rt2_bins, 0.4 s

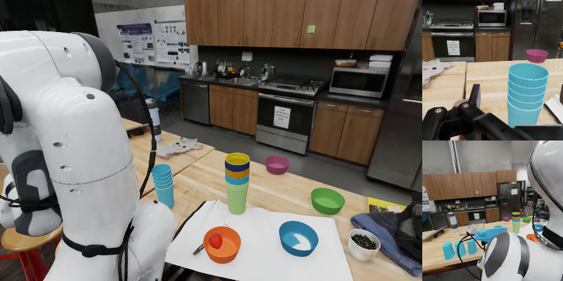R 322 -275 213, -24 -97 -8, -97 24 1, 88. Camera -299 156 653, 47 -77 -43, -86 -51 -4

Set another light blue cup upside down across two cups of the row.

0 113 118 122 128 128 127 0
